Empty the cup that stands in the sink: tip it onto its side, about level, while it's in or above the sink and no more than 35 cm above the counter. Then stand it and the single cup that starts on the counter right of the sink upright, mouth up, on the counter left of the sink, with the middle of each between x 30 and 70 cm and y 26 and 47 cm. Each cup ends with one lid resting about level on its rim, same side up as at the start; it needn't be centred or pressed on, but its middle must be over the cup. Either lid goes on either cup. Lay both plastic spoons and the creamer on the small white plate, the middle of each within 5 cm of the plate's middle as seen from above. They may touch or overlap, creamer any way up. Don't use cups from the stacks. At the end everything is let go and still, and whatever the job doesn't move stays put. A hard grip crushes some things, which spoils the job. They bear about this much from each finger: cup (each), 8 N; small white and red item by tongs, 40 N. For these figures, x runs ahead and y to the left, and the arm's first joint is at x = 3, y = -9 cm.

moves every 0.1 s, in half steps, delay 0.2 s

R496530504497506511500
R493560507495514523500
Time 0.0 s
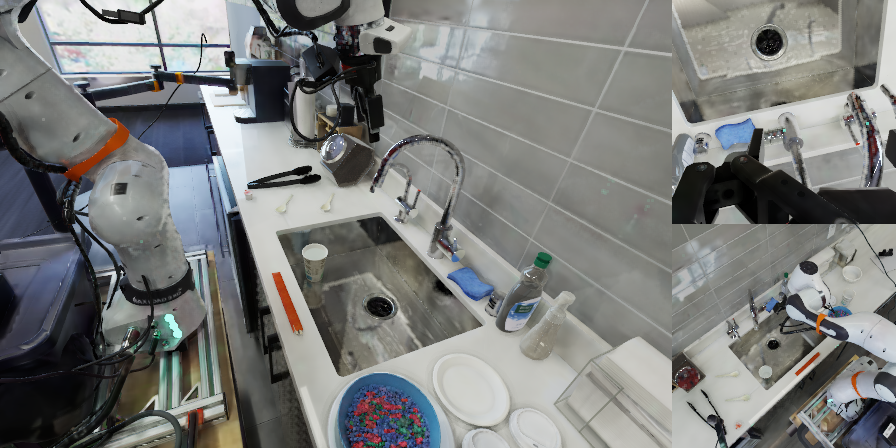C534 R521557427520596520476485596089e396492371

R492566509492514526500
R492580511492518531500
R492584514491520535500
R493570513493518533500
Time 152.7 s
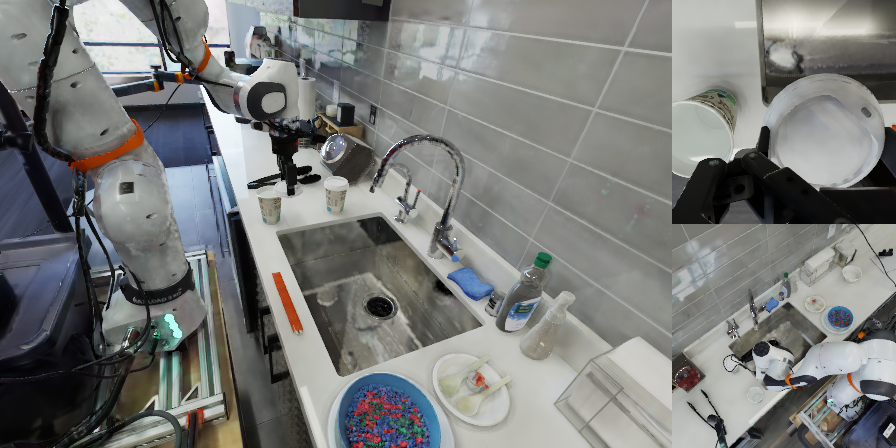C534 R470617470503600500537499407079e408490388

R482498533499486507490
R483498531499488507490
R482498533499488507490
R485498530499490507490e534498505
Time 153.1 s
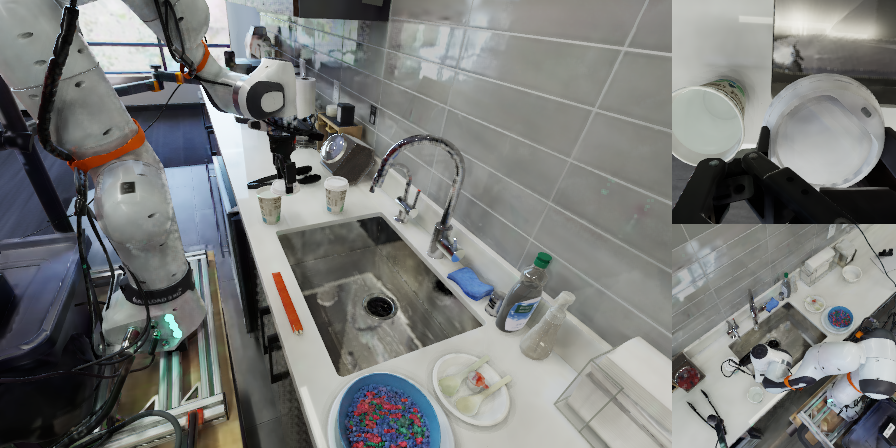C534 R468617472503600500544499410079e410490389

R489496526500494506490e533498504
R495496520500498506490
R497498517500502506490
R499498516500502506490
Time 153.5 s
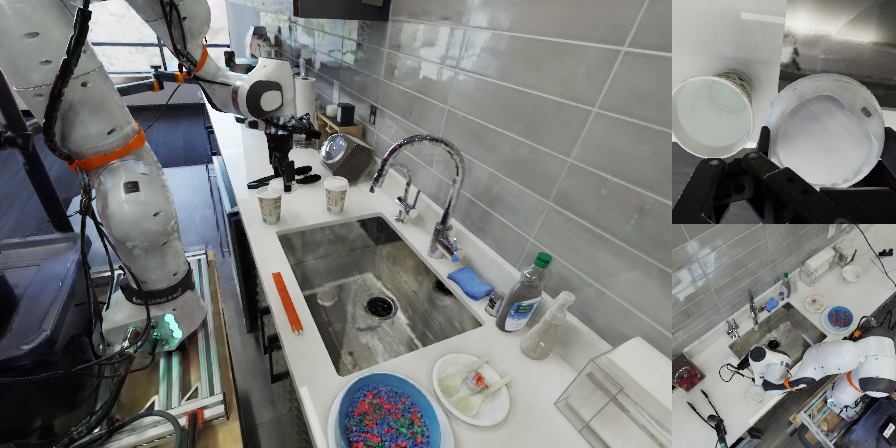C534 R466617474503600500549498413079e411490389

R499498516500504506490
R500498514500504506490
R500498508
R499498504
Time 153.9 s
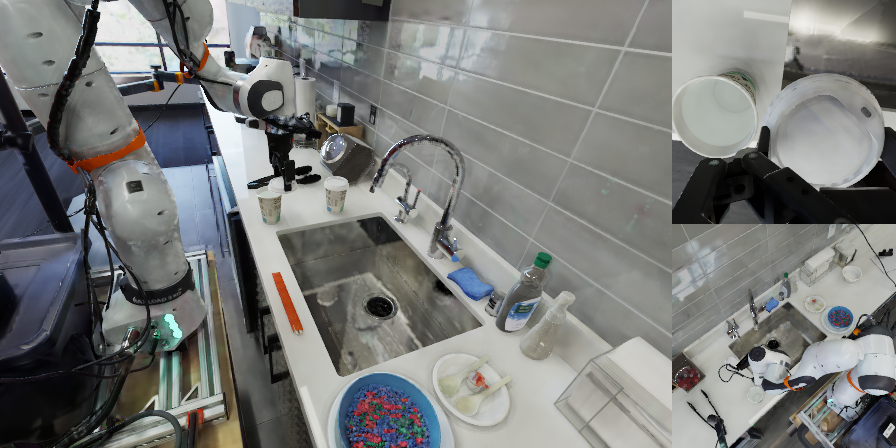C534 R467617476502600501548500413079e413489389

hold
R496498499
R497498497
R499498496
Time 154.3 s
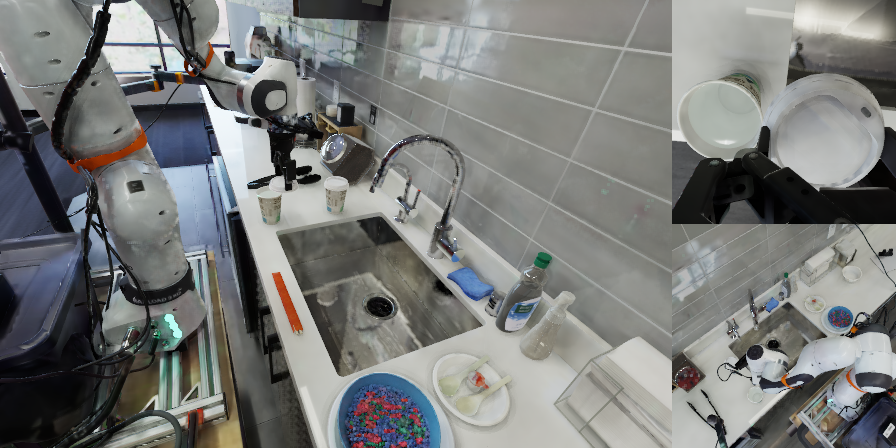C534 R467617477500600500547500412079e415489390

R499498496
R500498497
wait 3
R482504519
R464510543
R451514559
R443520576
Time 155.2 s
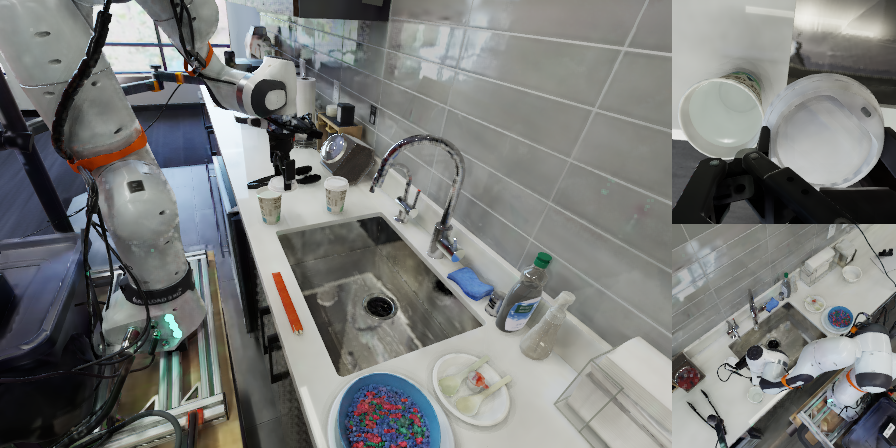C534 R465617478500600500547500412079e415490390

R443526581
R449530581
R467526565
R478536554
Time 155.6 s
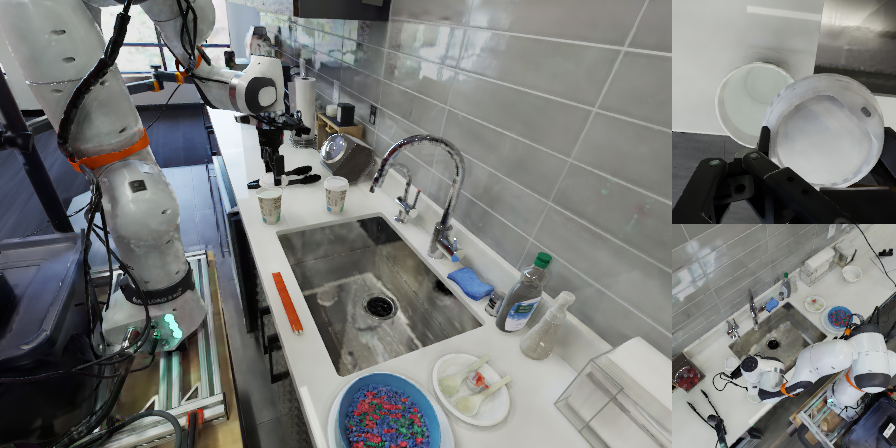C534 R456618486501600498547498412079e417490393

R488544544
R488548538
R488544536
R489540531
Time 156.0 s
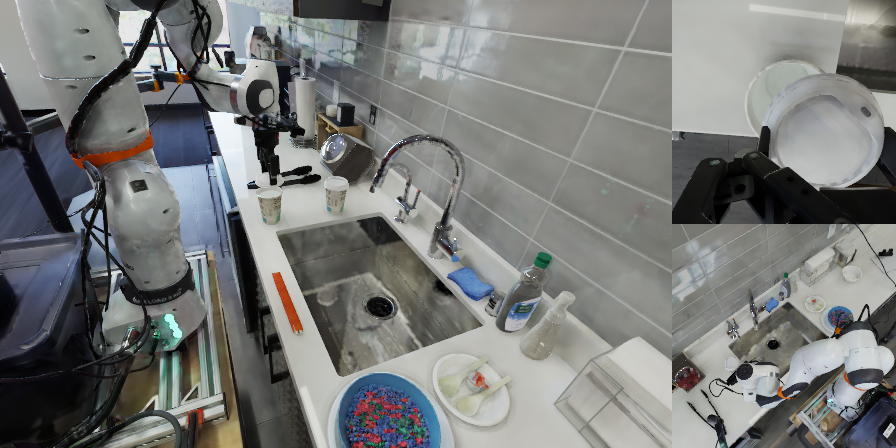C534 R453622490501600498547498412079e421491398

R493534527
R495532523
R496530521
R497530520
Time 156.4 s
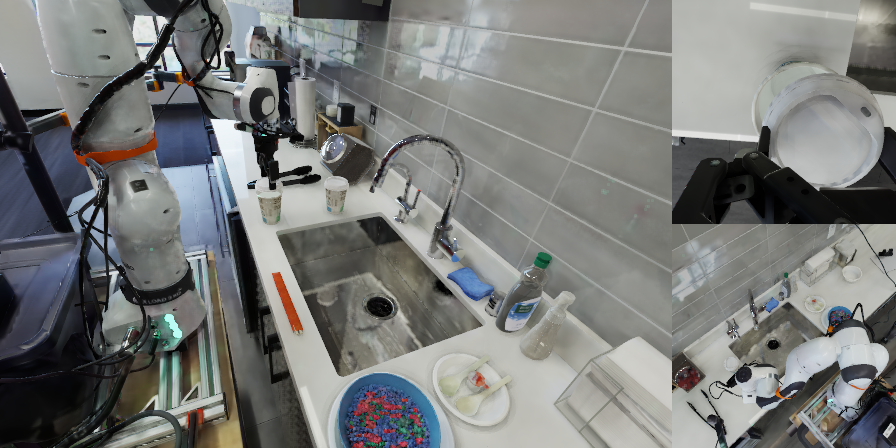C534 R452627492501600498547498412078e425492401

R496526518
R497524517
R497520517
R499516516
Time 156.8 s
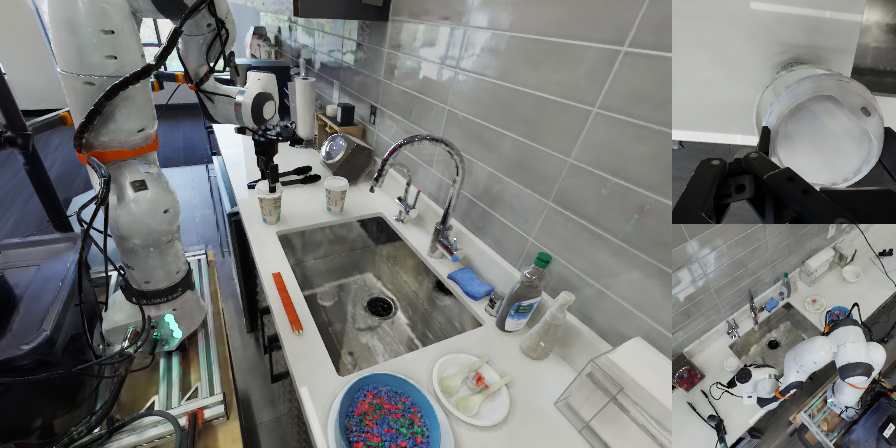C534 R452629492500600498547498412078e427493402

R500514517
R500512517
R500510517
R500510517
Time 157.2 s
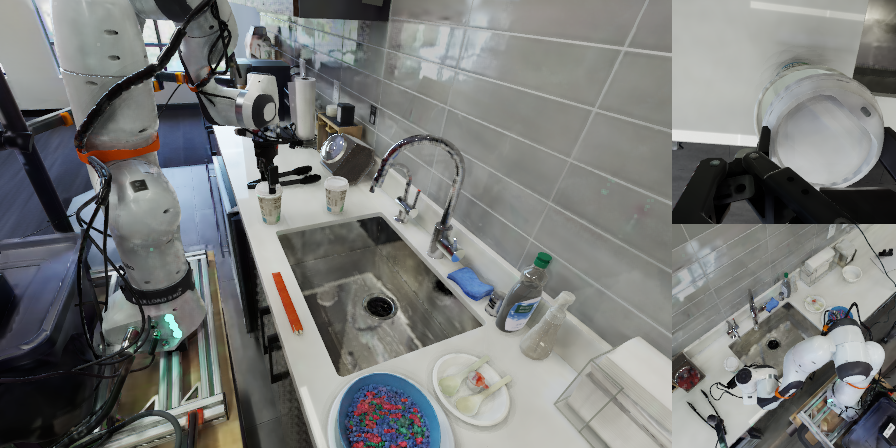C534 R452630492500600498547498412078e428493403

R500508511
R500506508
R501504504
hold
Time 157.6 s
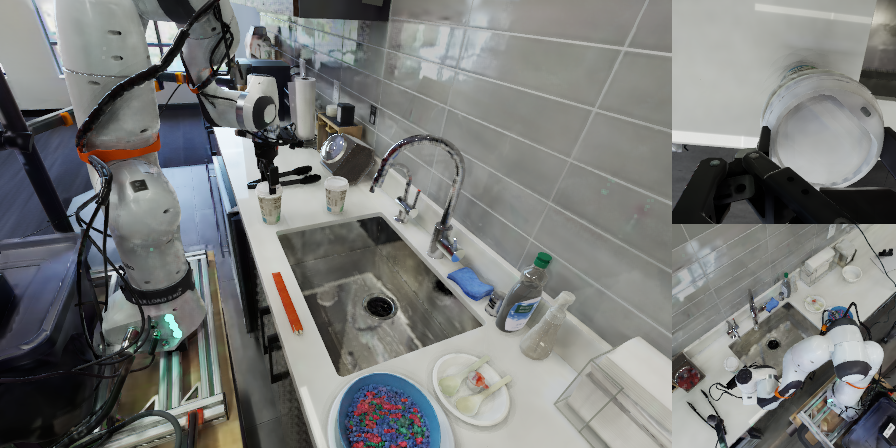C534 R452631494500600500547500412078e429494404

hold
hold
hold
hold
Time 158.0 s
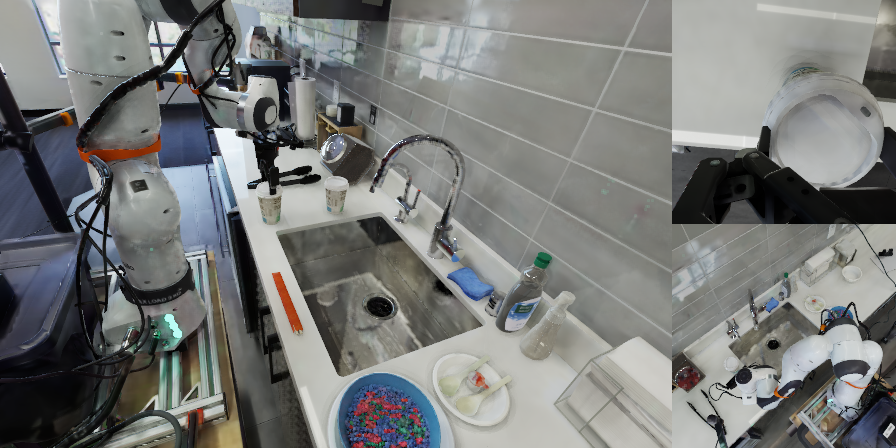C534 R452632494500600500547500412078e430494404

R500498497500500500514
R500500497500500500511
R500490497500500500511
R500482497
R501446496
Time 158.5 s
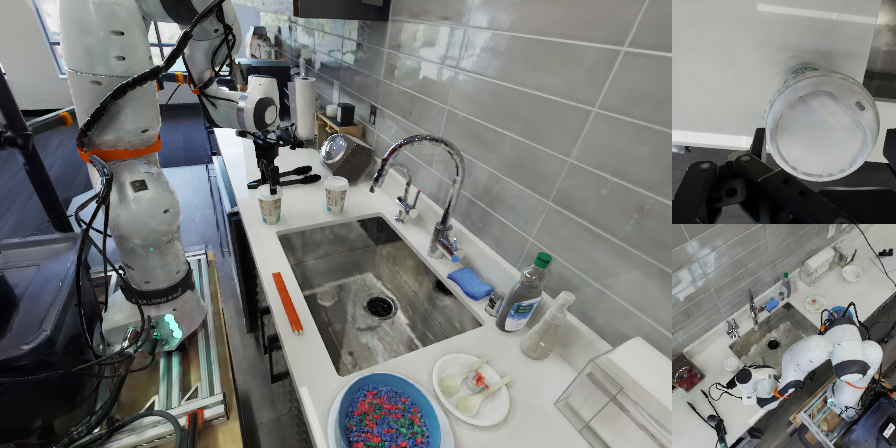C534 R452632494500600500547500412089e429494404

R501410493
R503384475
R504368459
R508372435
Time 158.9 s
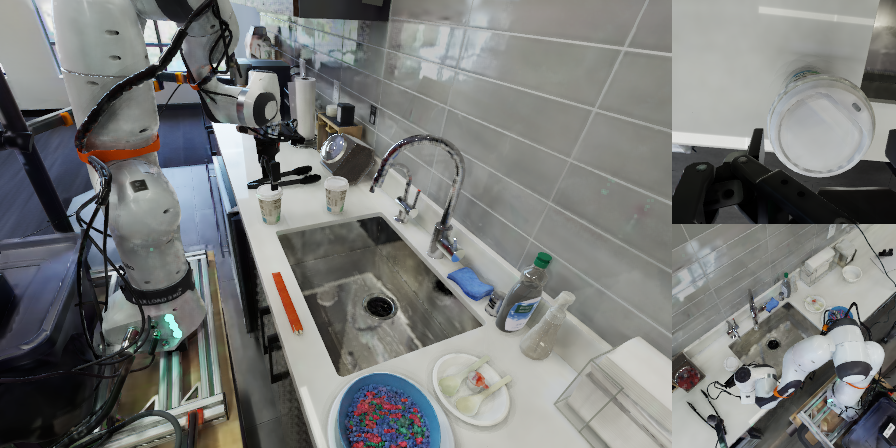C534 R453625496500600501546501411089e425492401

R512380419
R506418431
R497452446
R487482462
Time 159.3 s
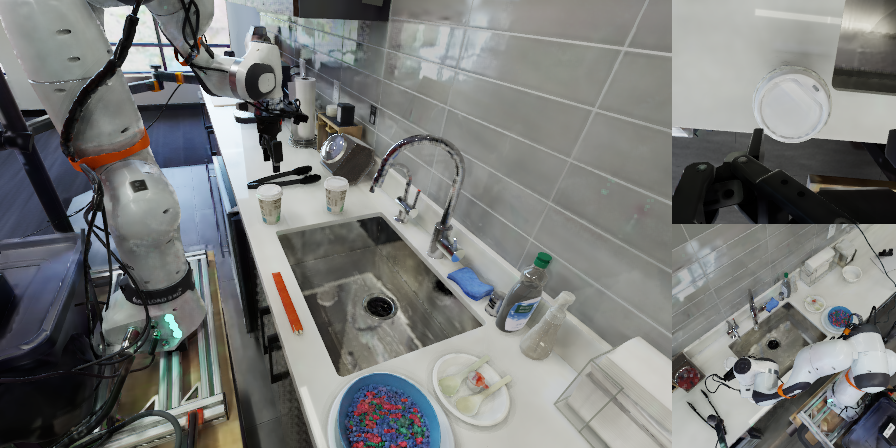C534 R457607490502600500546500411089e415490392

R481498473497496506500
R481500479497496506500
R481498482499498507500
R486496486
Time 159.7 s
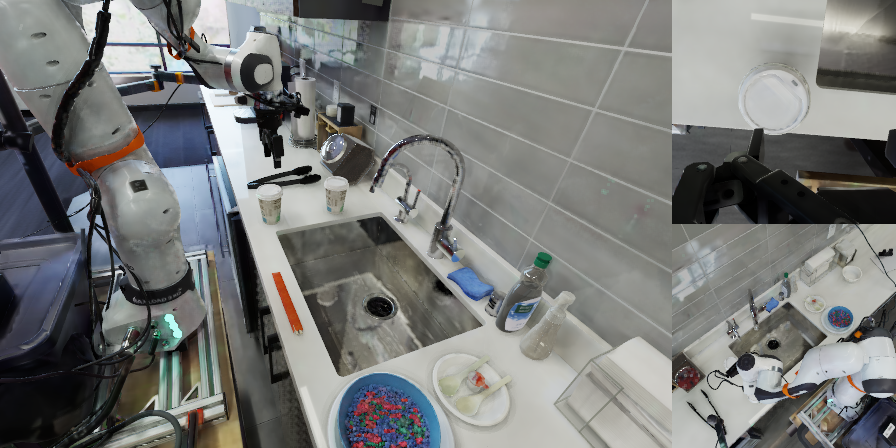C534 R457606487502600500547499412089e410490388

R491494489
R496494493
R500498497
hold
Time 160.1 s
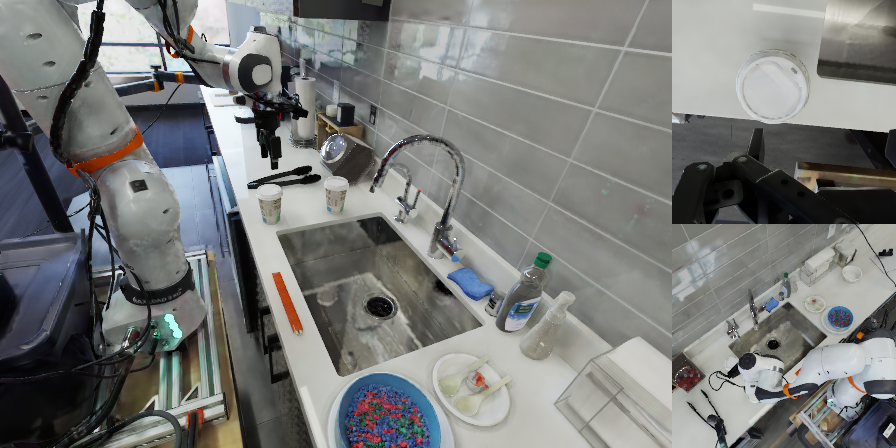C534 R455605485500600500548500412089e409490387

hold
hold
hold
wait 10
R501498504
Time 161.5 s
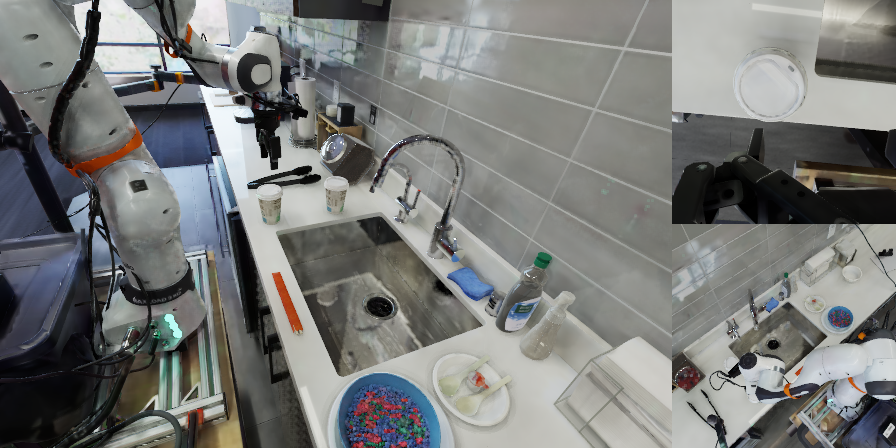C534 R455605484500600500547500412089e408490387

R501498504
R501498504
R501498504
hold
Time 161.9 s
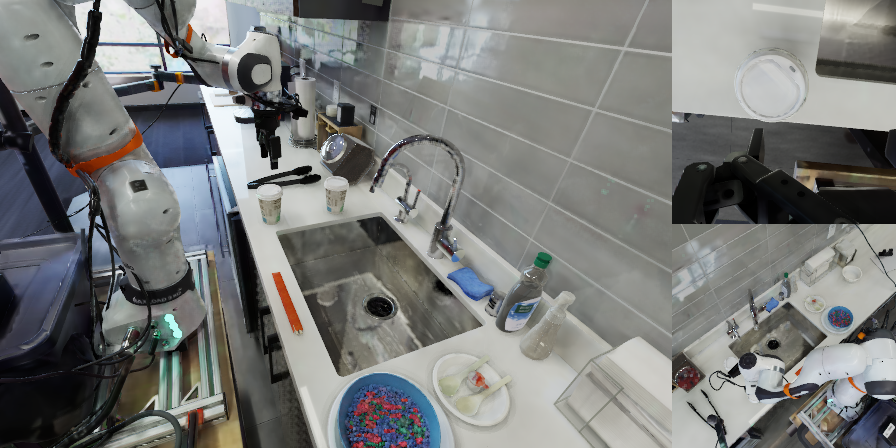C534 R455605485500600500547500412089e409490387

done
